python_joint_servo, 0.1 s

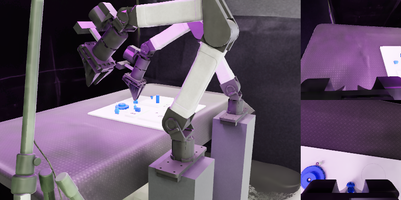R joints 9 120 88 -32 -1 1, 455 -179 33, 43 8 -90, 14 -99 -2, 13. L joints 5 65 60 -36 4 3, 311 266 199, 75 -1 -67, 0 -100 1, 28. Camera -328 951 382, 51 -82 -25, -85 -53 0
right.servo_j([0.154, 2.091, 1.544, -0.564, -0.010, 0.011])
right.gripper.move(0.013)
left.servo_j([0.080, 1.141, 1.040, -0.629, 0.069, 0.047])
left.gripper.move(0.028)

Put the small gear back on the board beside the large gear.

right.servo_j([0.157, 2.092, 1.549, -0.568, -0.003, 0.010])
right.gripper.move(0.030)
left.gripper.move(0.027)
